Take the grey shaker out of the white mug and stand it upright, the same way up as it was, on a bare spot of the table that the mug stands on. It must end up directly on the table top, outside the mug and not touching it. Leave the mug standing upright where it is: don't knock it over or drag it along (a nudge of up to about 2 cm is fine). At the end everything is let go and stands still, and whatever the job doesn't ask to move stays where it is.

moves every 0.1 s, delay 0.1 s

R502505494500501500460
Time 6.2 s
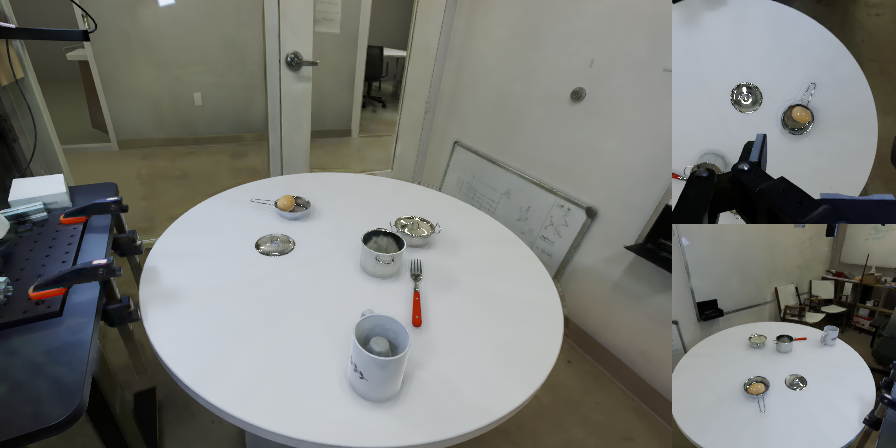C530 R442492443495600507476492597088e357414357

R505510489500501500460
R509519479500502500460
R514526470500503499460
R515526468500503499469
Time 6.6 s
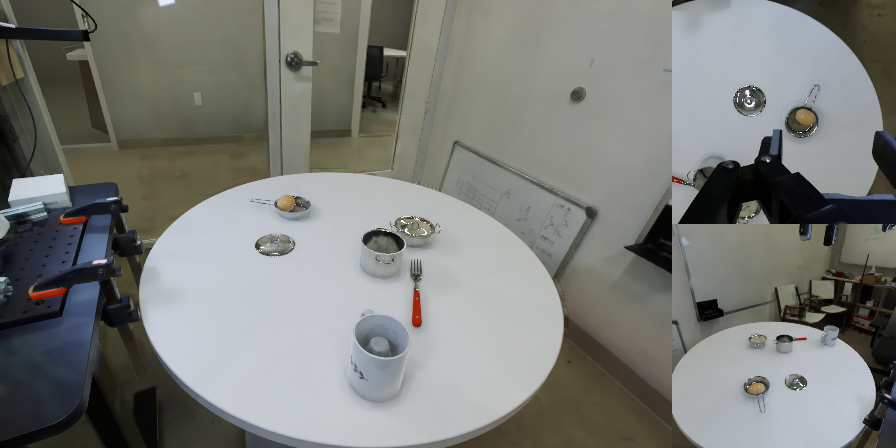C530 R443495440494600506478492597063e357414357

R515527465500503498478
R515527463499502497487
R515527461499502497500
R512520468499501497500
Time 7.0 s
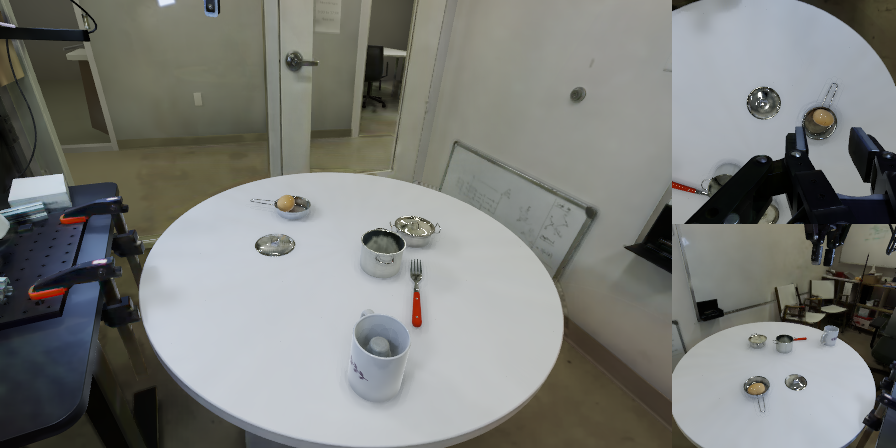C530 R448506430493600506483493598036e357413356

R513520468499502497500
R514521467499502497500
R516524463499502497500
R513520469499501497500
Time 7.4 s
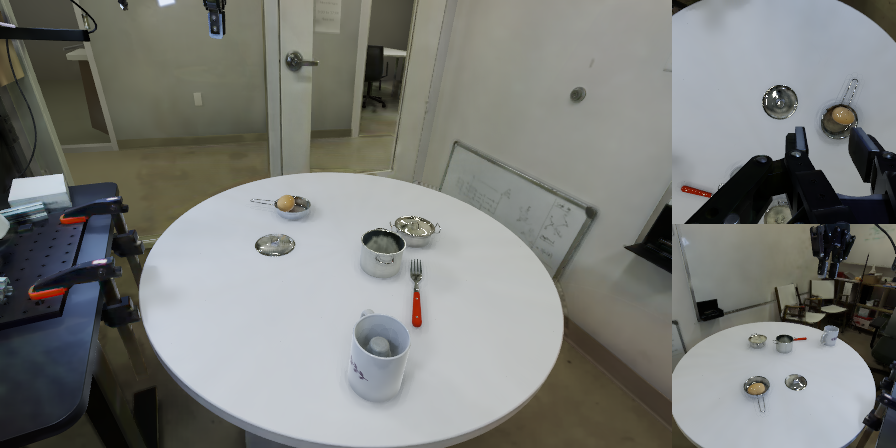C530 R452513421494600506486494599036e358413356

R515521469499501497500
R517522469499502497500
R520526465499502498500
R517522471
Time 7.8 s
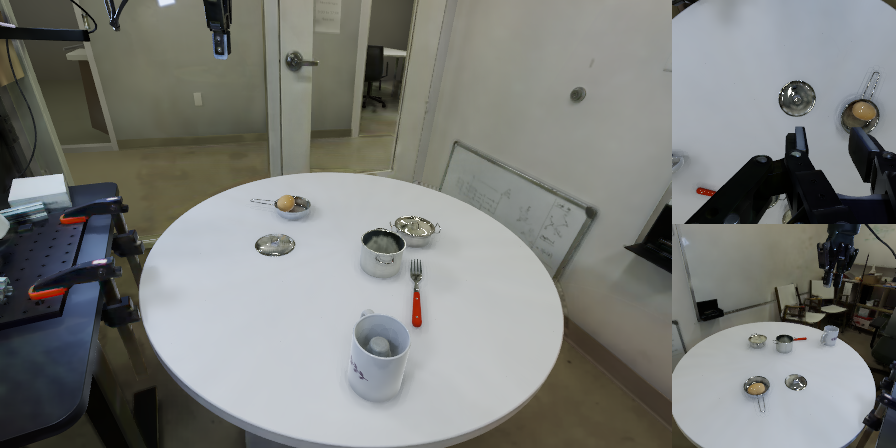C530 R456520413496600505489494599036e359413356

R518523471499501499500
R520524470499501498500
R523527467498502498500
R519523472
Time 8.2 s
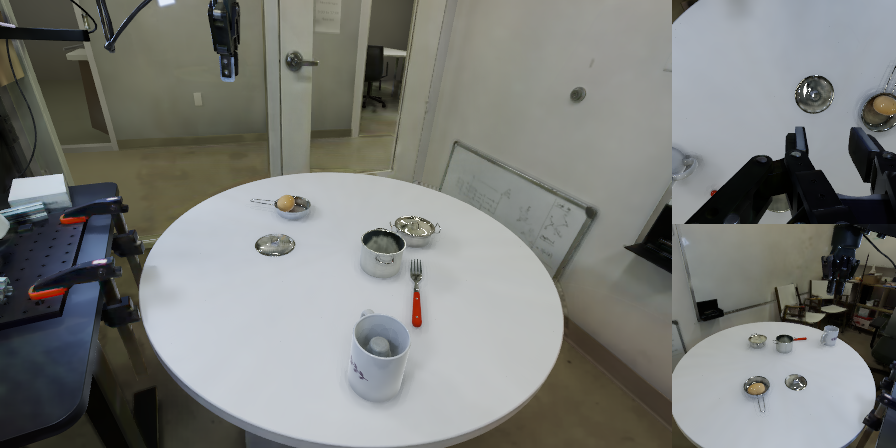C530 R460527404496600505492495600036e362413357

R520523471499501499500
R522524470499501499500
R524526467499502498500
R520522472
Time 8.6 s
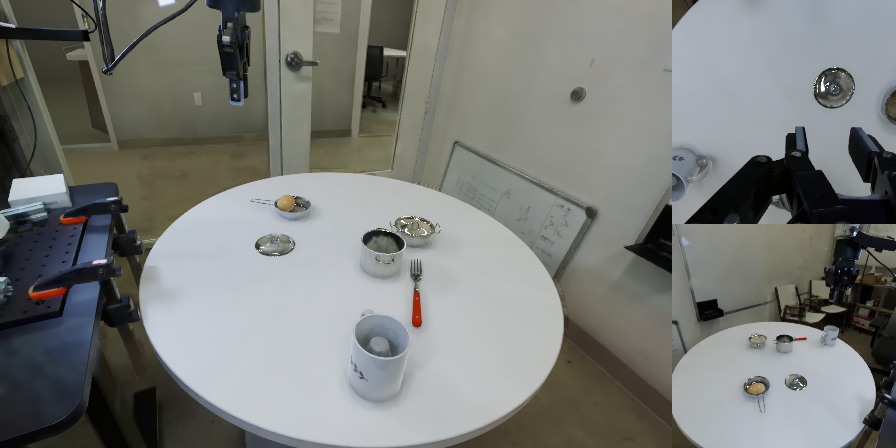C530 R466534396497600505496495600036e368413358

R521523472498501499500
R523524471498501499500
R526526468498502499500
R523521473
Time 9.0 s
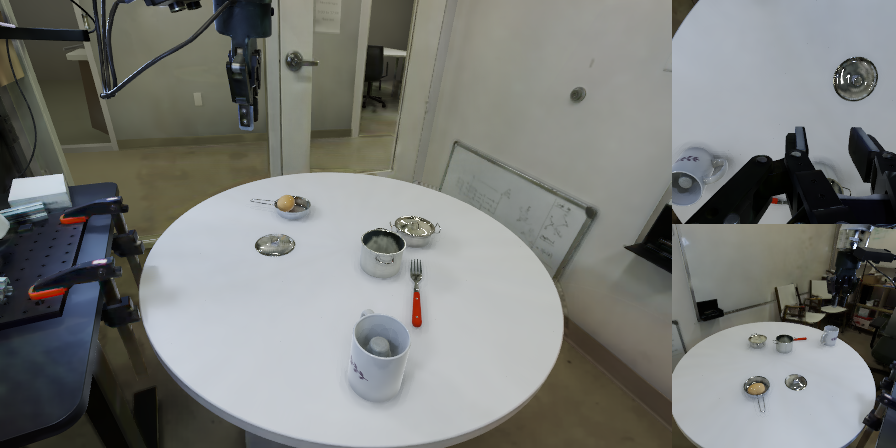C530 R470540389497600504498496600036e373414358

R525521472498501499500
R529521471498501499500
R532524468498501499500
R528520473
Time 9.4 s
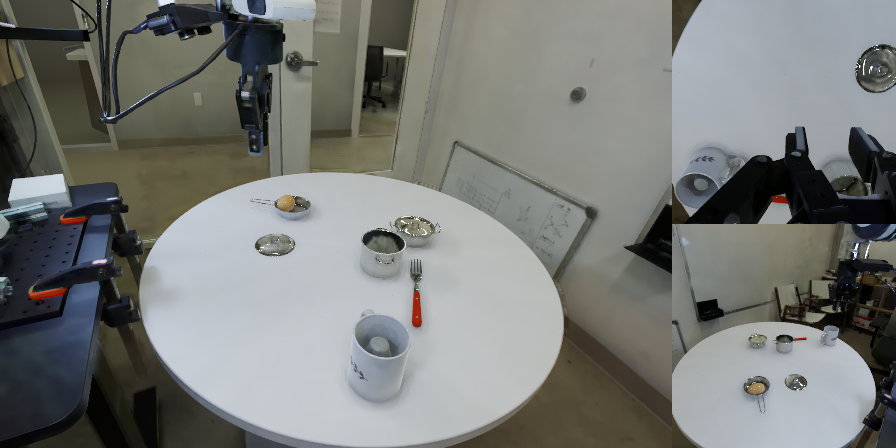C530 R475547381498600504502496600036e380415359

R530521473498501499500
R532522472498502499500
R534524469
R529520473
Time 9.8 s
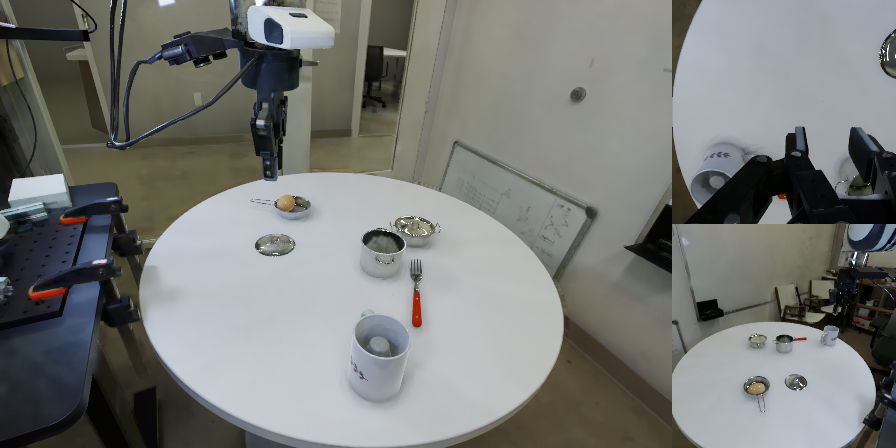C530 R481553373498600503505497600036e389417359

R531521473498501499500
R533522473499502499500
R536523470499502499500
R531519475
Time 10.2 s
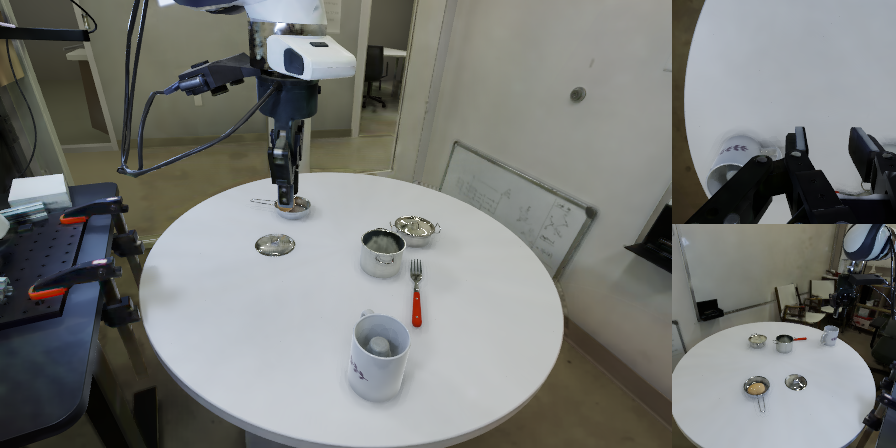C530 R489561364499600501508499600036e399421359

R532521475499502499500
R534522475500502499500
R538523473500503499500
R533519477
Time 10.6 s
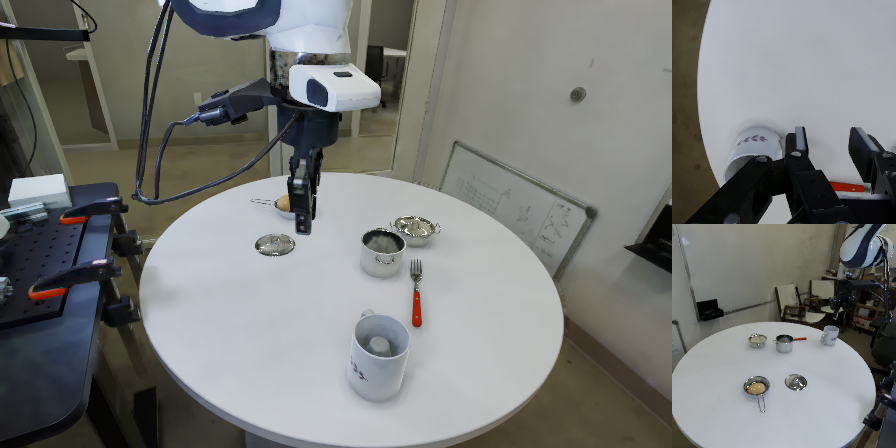C530 R495566358499600500510500600036e406424359

R534520476
R536522476500502499500
R539523474
R542525472
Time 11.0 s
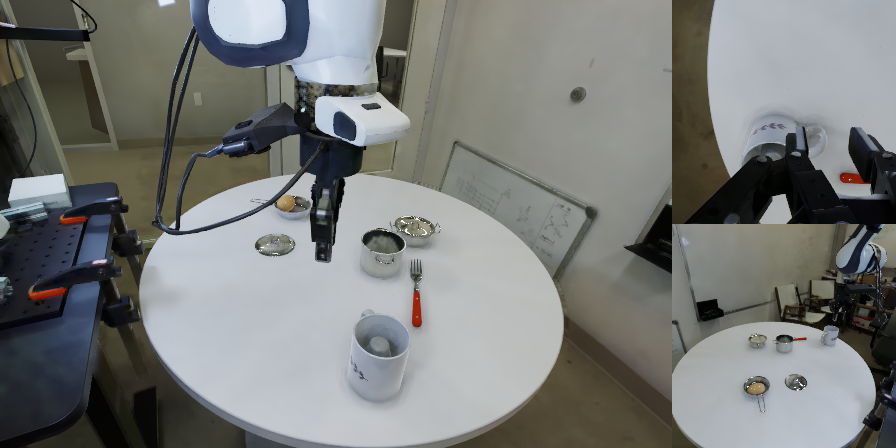C530 R504572349499600499513501599036e416431357

R543526472
R538522476
R534520480
R530517485
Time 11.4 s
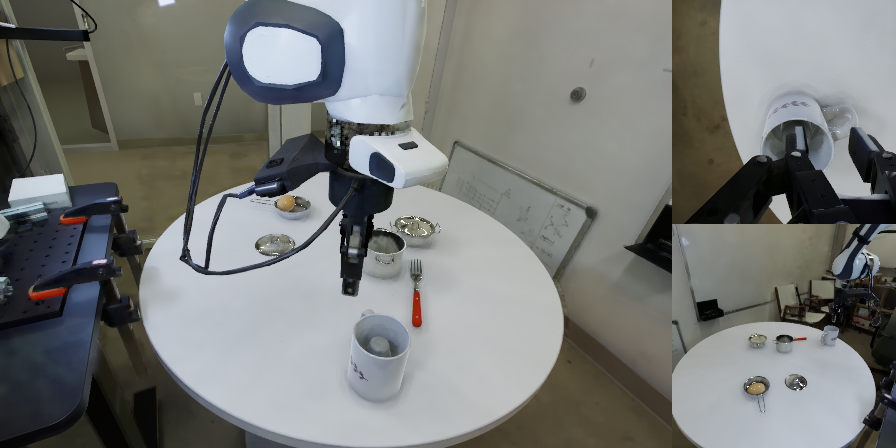C530 R513579341500600499513501599036e423438355

R527514488
R522510492
R518508493
R515506495
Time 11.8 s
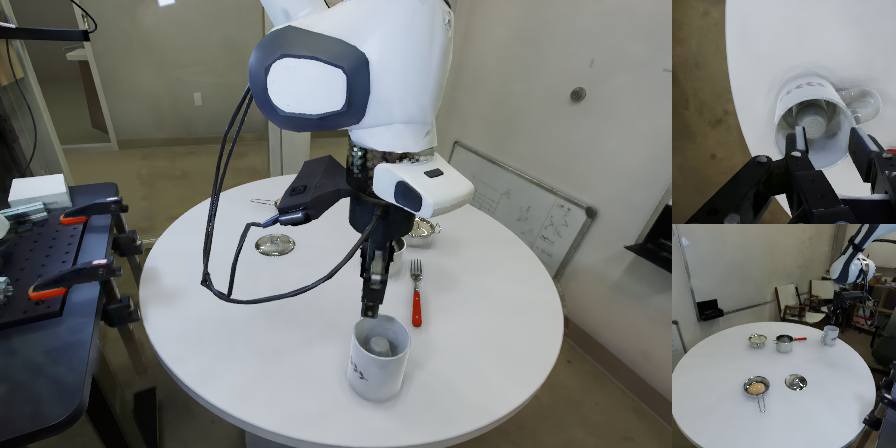C530 R518583338501600498513502599036e428443354

R513505496
R512505496
R511504497
R510505498
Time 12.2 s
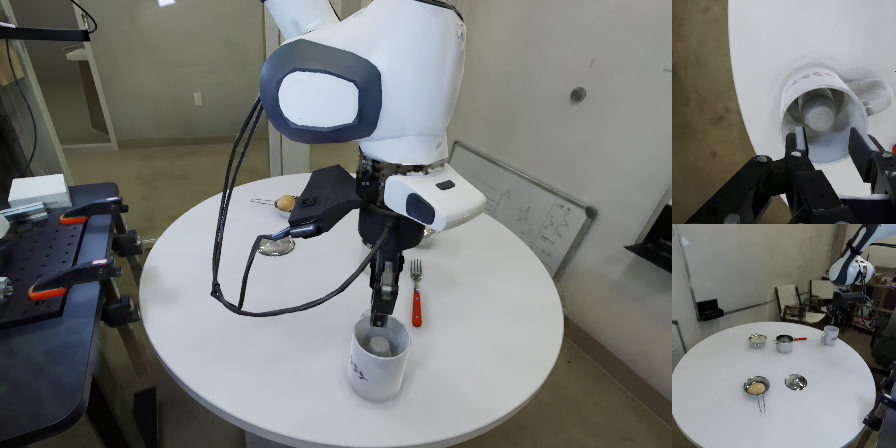C530 R520585336501600498513502599036e430445354

R509506498
R508504500503500501500
R506502501503500501500
R505500501
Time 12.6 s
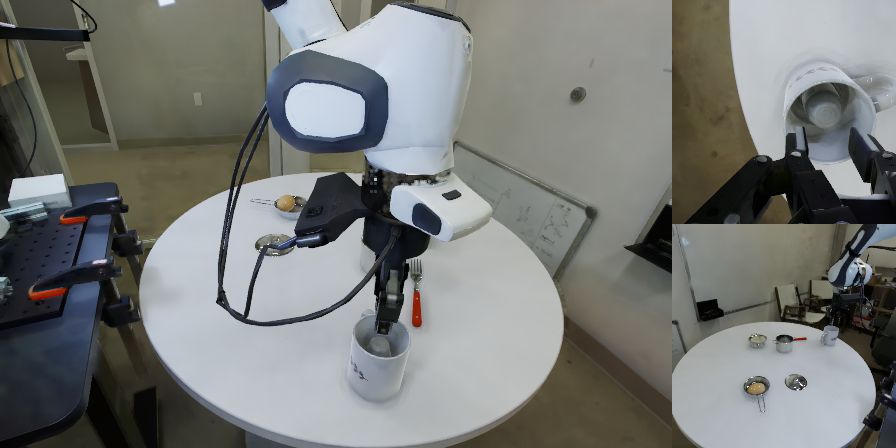C530 R522587335501600498514502599036e431447353

R505499502
R505498502
R504498502
R503499501
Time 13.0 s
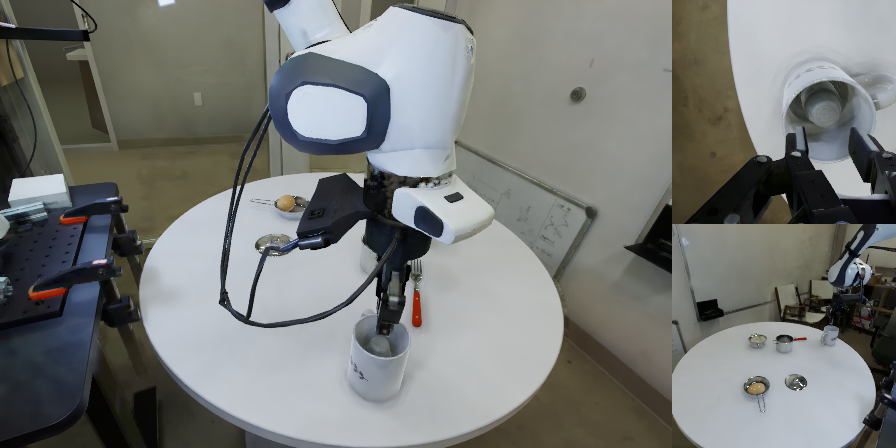C530 R522587335501600499514501599036e432448353

R502499500
hold
hold
hold
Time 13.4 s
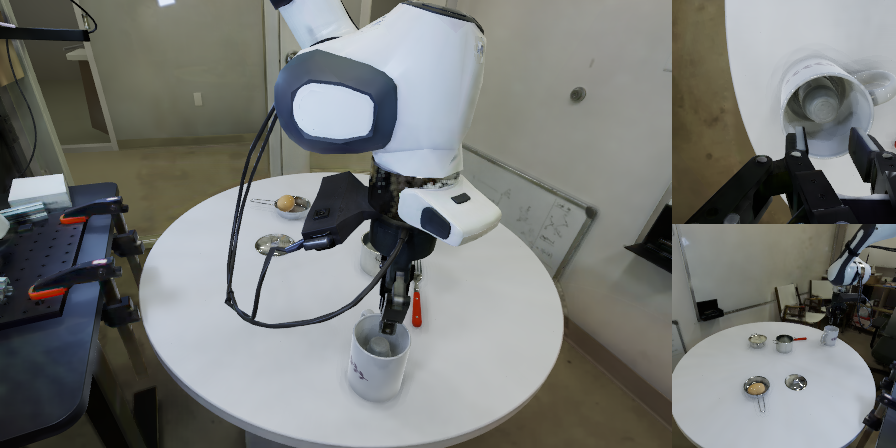C530 R523586335500600500513500599036e432448352

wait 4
R499502502
R498505504
R497509505
R497513504
R498517503
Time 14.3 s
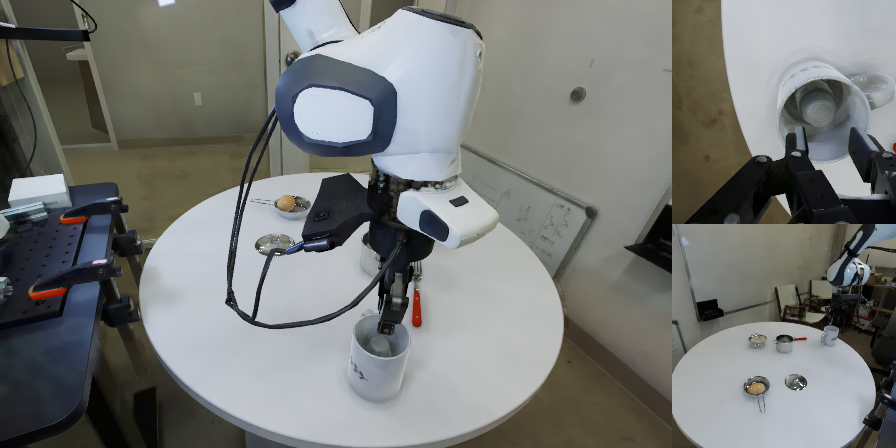C530 R522588336499600501513499599036e433449352

R500520501
R503523500
R505524499
R506518499
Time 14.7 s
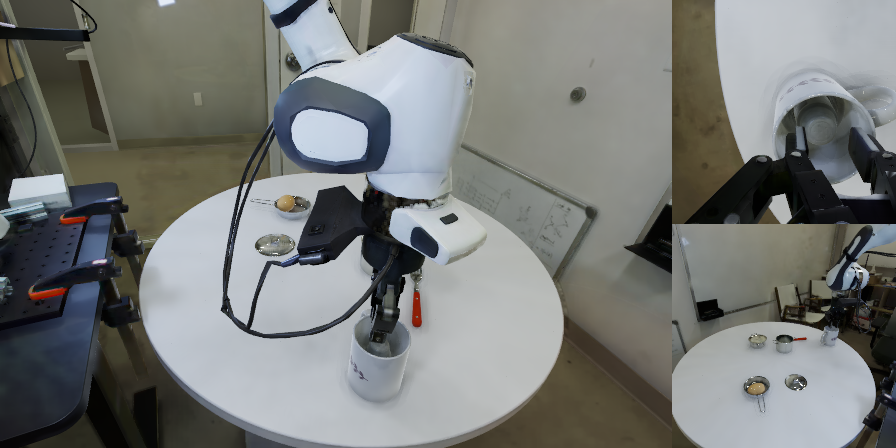C530 R521593337498600501513499599036e434451352

R507516499
R507514499
R507513499
R506510499
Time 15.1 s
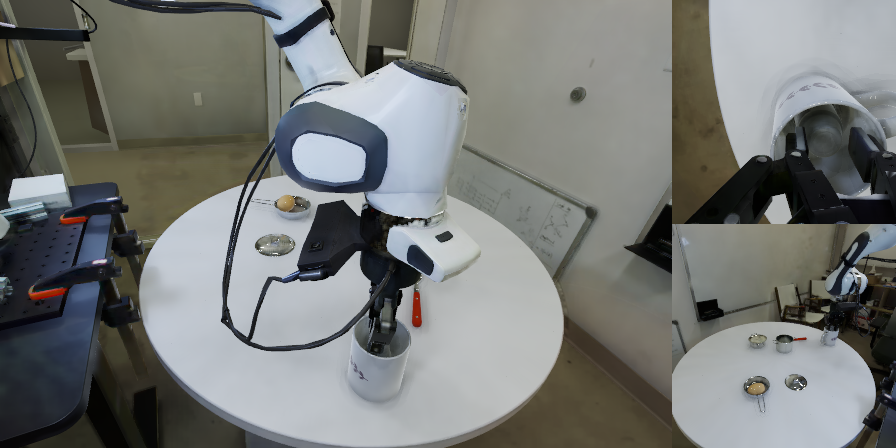C530 R521598337498600501513500599036e436455352

R506509499
R506509499
R506509499
R506509499
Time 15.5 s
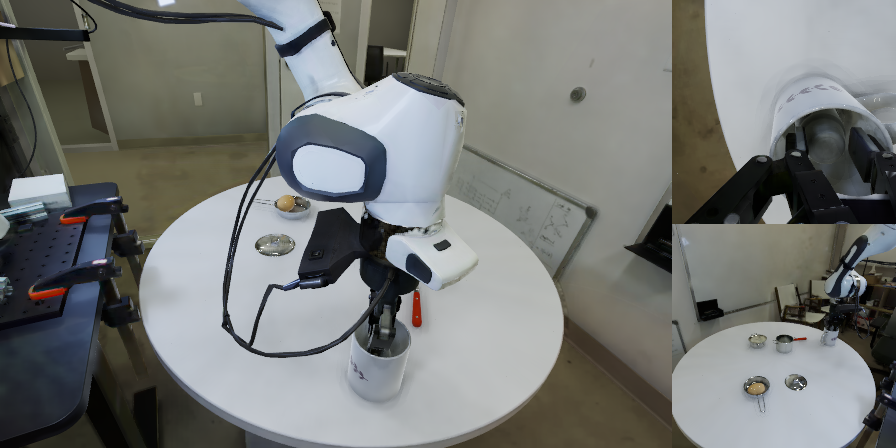C530 R521601337498600501513500599036e437457352

R505509498
R505507498
R505504499
R506502499
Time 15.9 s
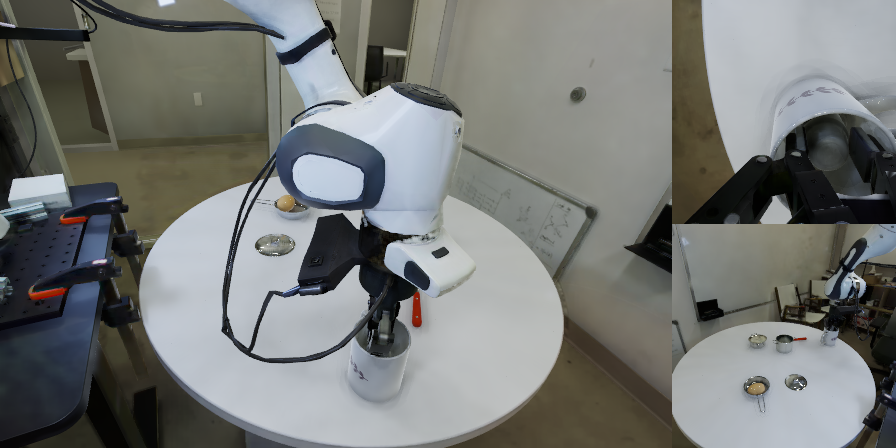C530 R521603337498600501513500599036e438458352

R506501499
R506501499
R505502499
R503502499
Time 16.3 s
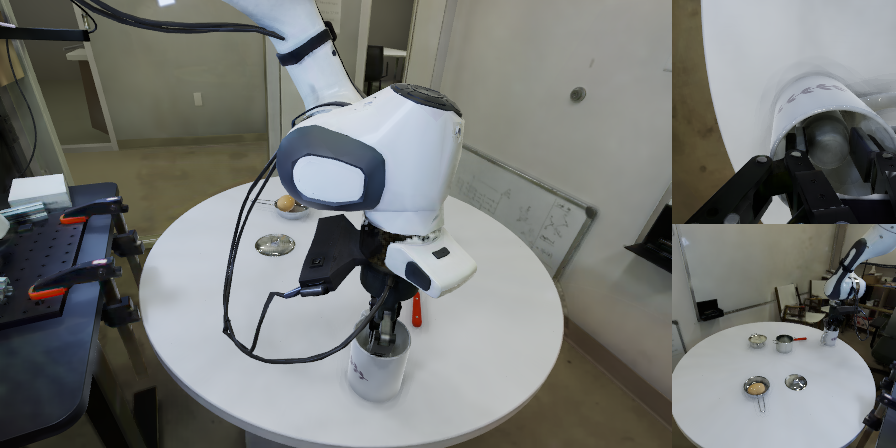C530 R522602337499600500513500599036e438458352

R502502500
R500501500
hold
hold
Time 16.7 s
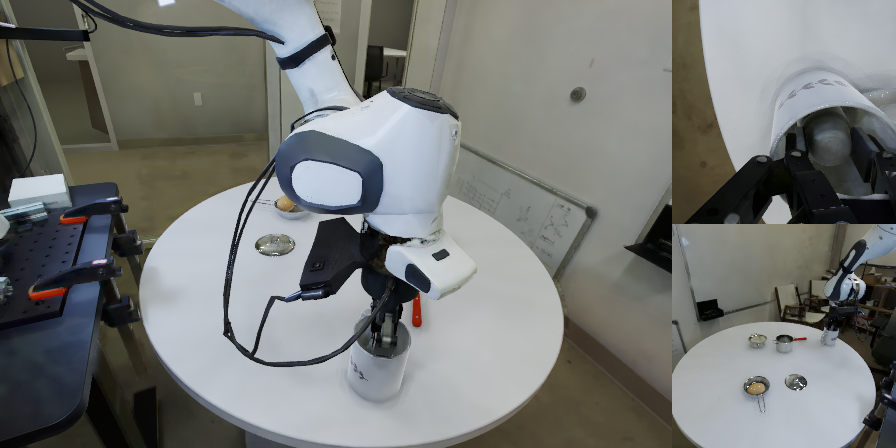C530 R522603337500600500513500599036e438459352

hold
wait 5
R499499500500500501464
R499498500500500501464
R499498500500500501466
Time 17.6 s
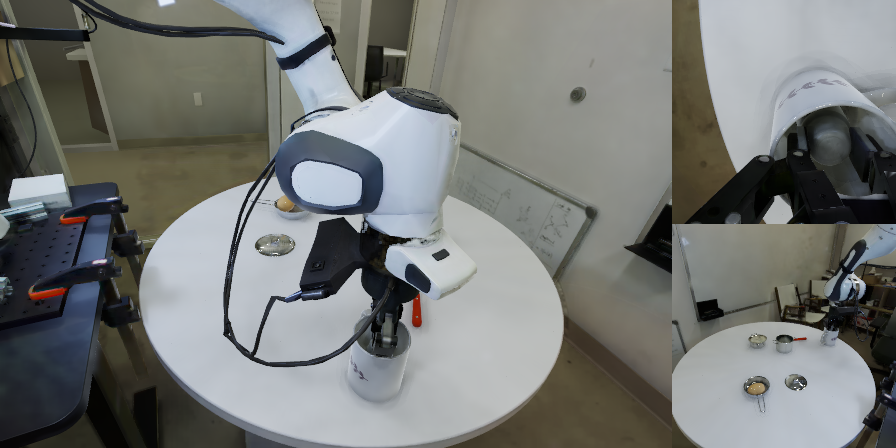C530 R522603337500600500513500599033e438459352

R499498500500500501469
R496493500500500501469
R493488500500500501469
R492476500
R490465501
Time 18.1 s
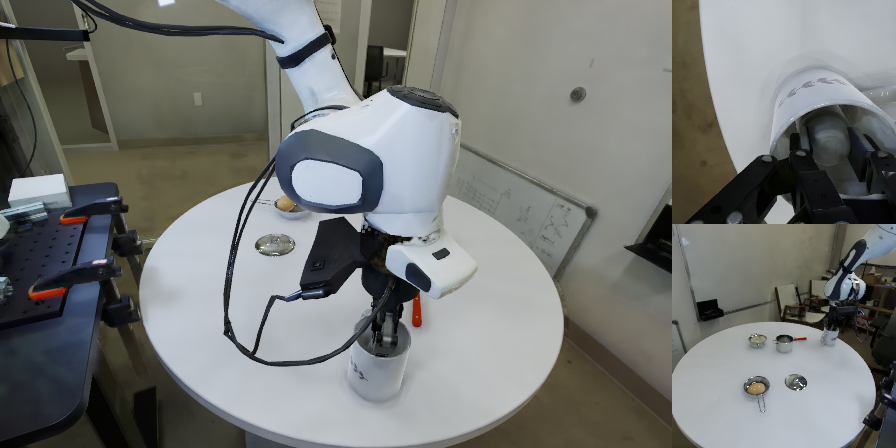C530 R523602337501600500513500599031e438458352

R490455501
R489449500
R488445500
R487443500
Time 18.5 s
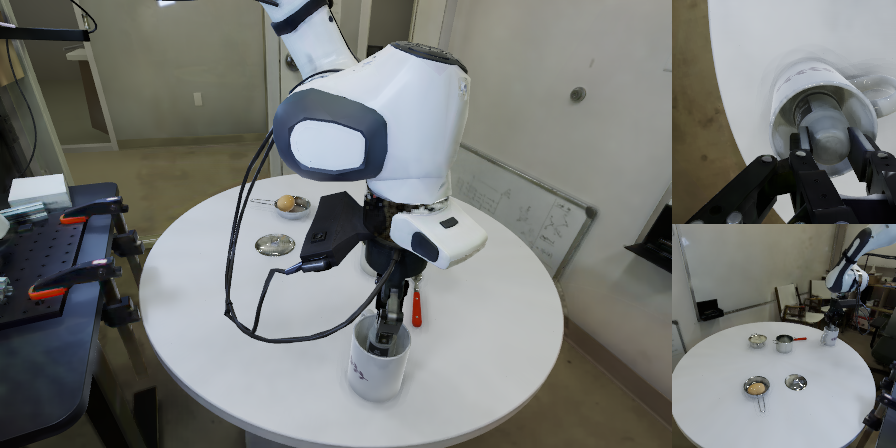C530 R523592337502600501514499599031e434451352

R477448508
R467454516498499502490
R458468524497499502490
R452480529497500502490
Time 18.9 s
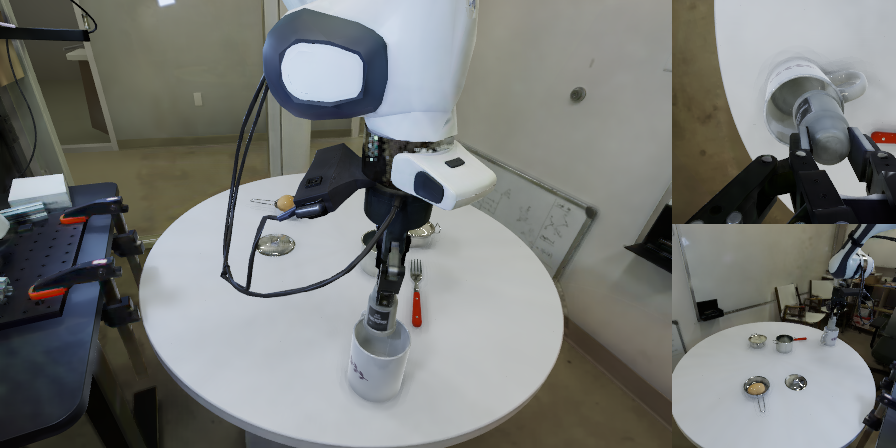C530 R519576342502600503513497599031e426441354

R456489525496500502490
R460502522496500501490
R463512519496500500490
R468516515496501499490
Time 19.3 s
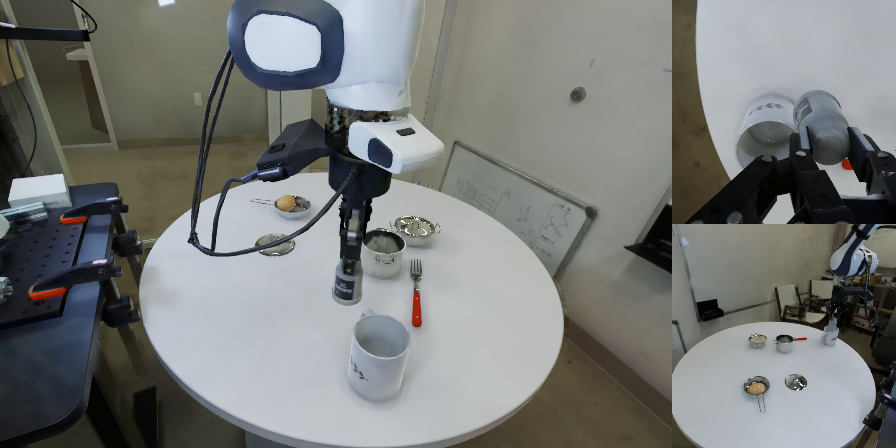C530 R508576351499600503513497599031e420435357

R473525512496501499490
R478531511497500499490
R485529508497500499490
R492536504
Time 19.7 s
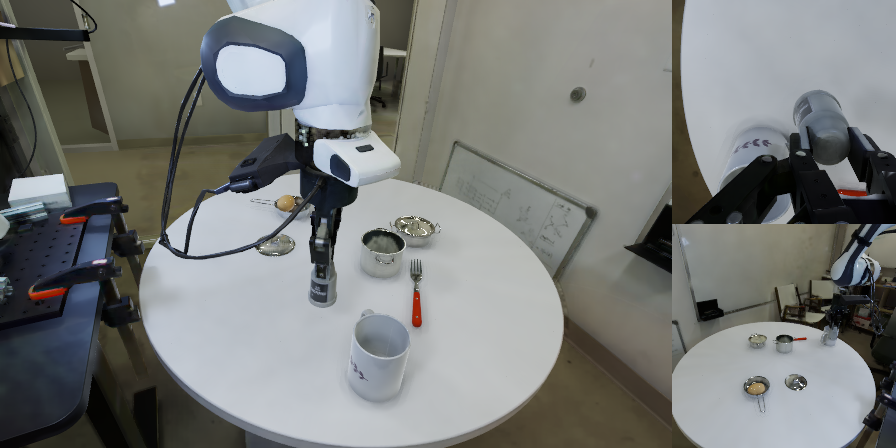C530 R500584356499600502513498599031e421435359

R498538502
R501534500
R503532500
R506527500
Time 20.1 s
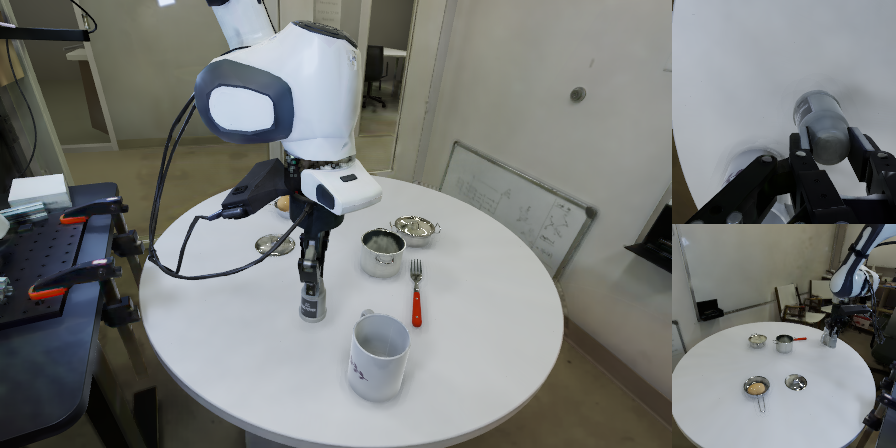C530 R498593356499600501513499599031e425439360

R508524500
R509518501
R510516500
R509515500
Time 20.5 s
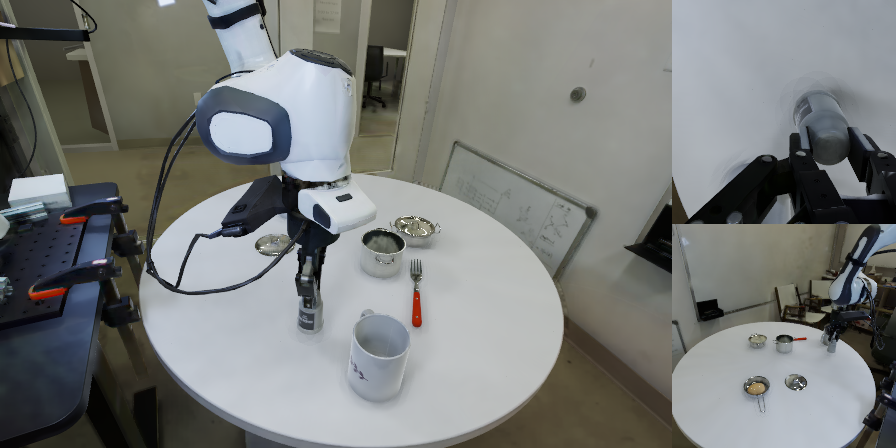C530 R497598356499600500512500599031e428443360

R509514500
R509515500
R508512500
R508512500
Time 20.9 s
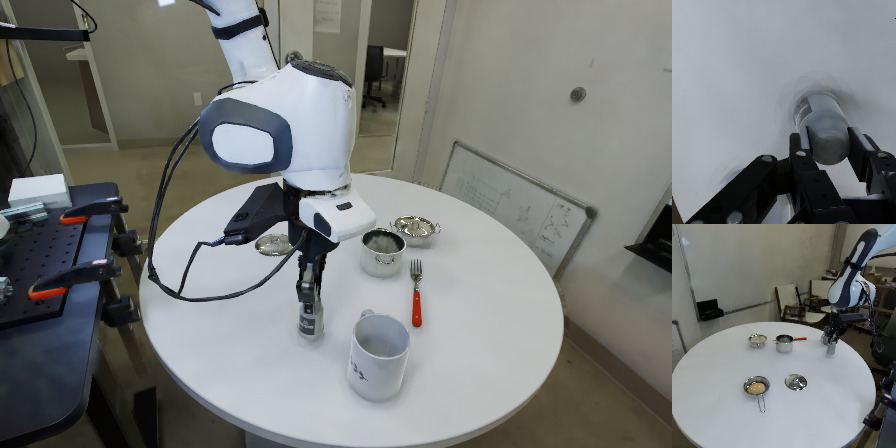C530 R497601356499600500512500599031e430445360

R508512500
R508510500
R508508500
R508506500
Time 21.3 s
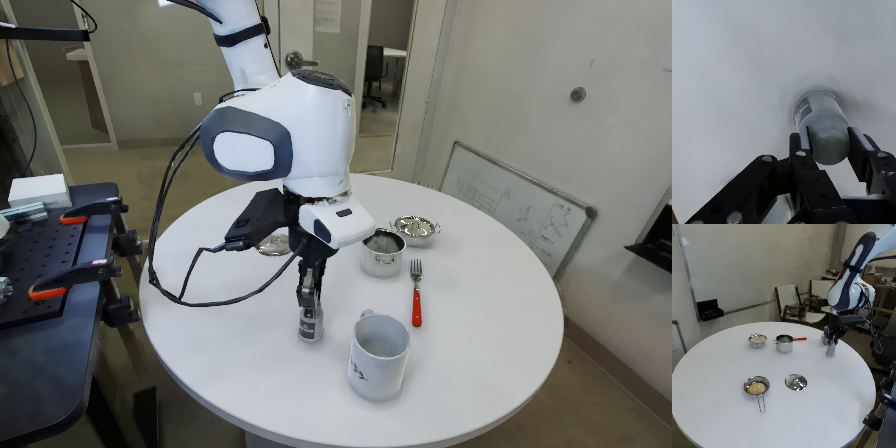C530 R497603356499600500512500599031e431446360

R508505501
R506504501
R504503500
R502502500
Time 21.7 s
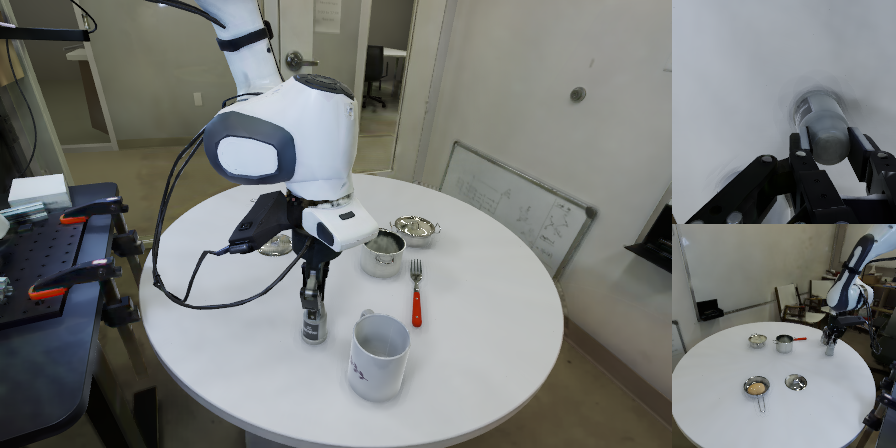C530 R499604356500600500513500599031e432448360

hold
hold
hold
hold
R499499500500500500527
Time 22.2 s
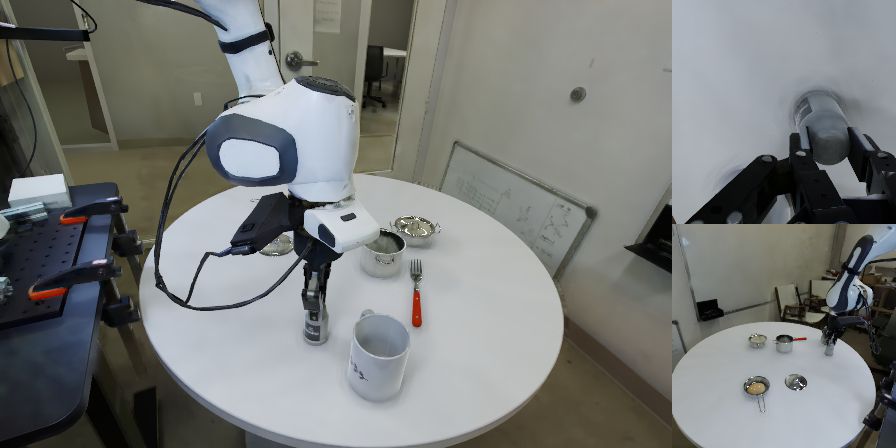C530 R499605356500600500514500599031e432448360

R499499500500500500527
R499497500500500500527
R499494500500500500520
R499485500500500500512
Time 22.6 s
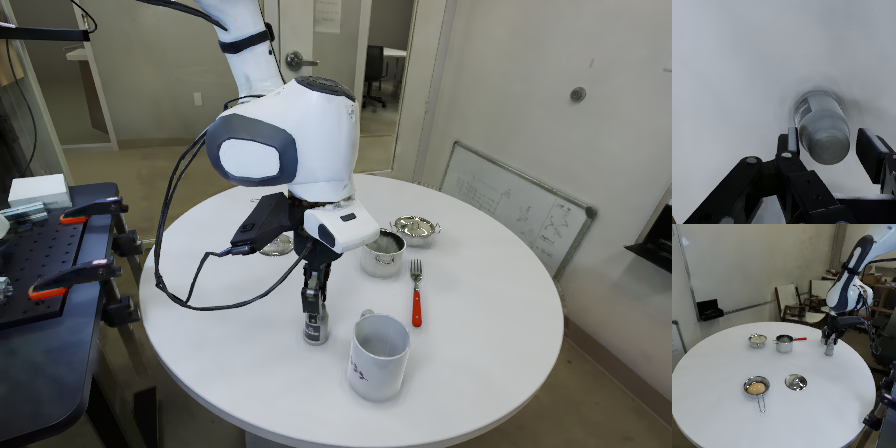C530 R499605356500600500514500599055e432448360

R499476500
R499460500500499500530
R496447499500499501530
R491441499500499502530
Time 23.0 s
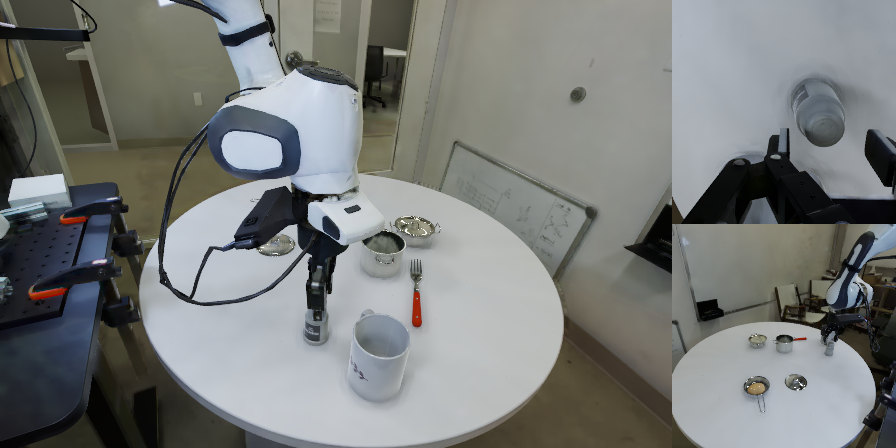C530 R503599357503600501514499599065e429445360

R486439498499499503522
R483449497499499503514
R482459497499500503506
R482474498498500503500
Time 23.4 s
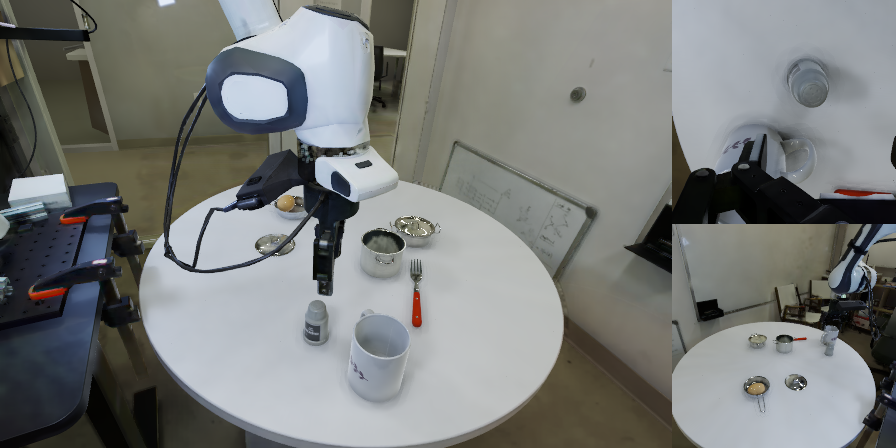C530 R504586357503600501514498599088e423438359

R483484498498499504500
R484491499498499504500
R485493499498499503500
R486493499498499503500
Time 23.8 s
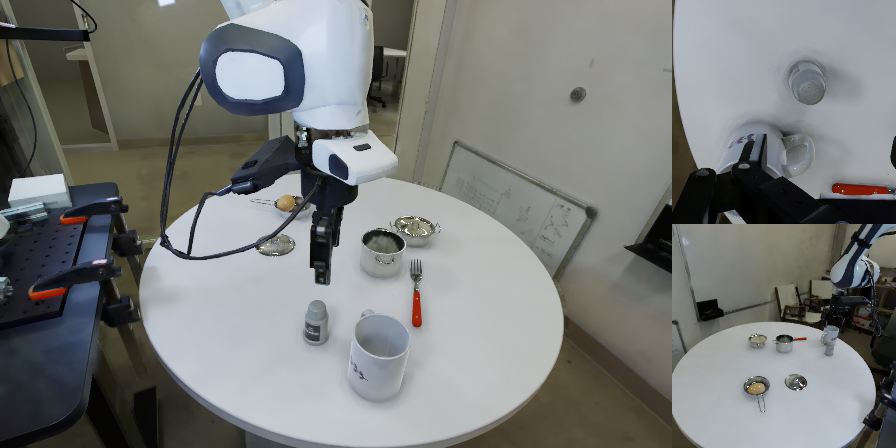C530 R503583357502600501514498599088e420435359

R487493499498499503500
R489493499
R493493500
R496495499
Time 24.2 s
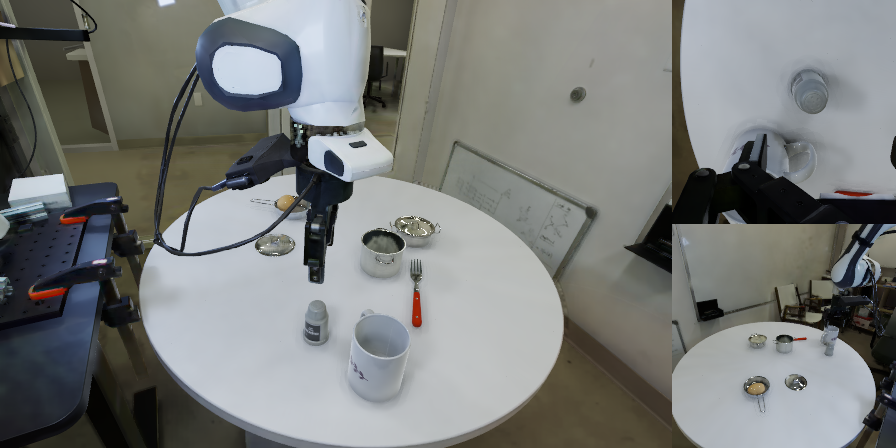C530 R500582356500600500513500599088e419434360

R498498499
hold
R501502500
R501502500
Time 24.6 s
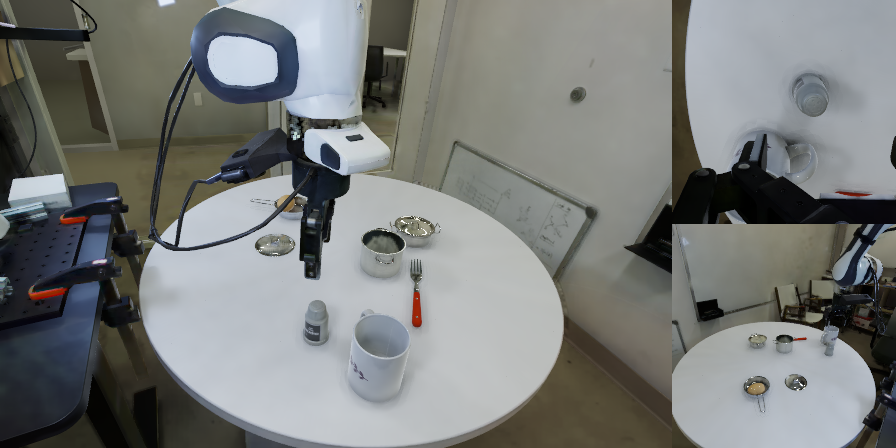C530 R499580356500600500513501599088e418433360

R502502500
R502502500
R502502500
R502502500
R502502500
R502502500
R502502500
R502502500
R502502500
R502502500
R502501500
R503501501
R503500501
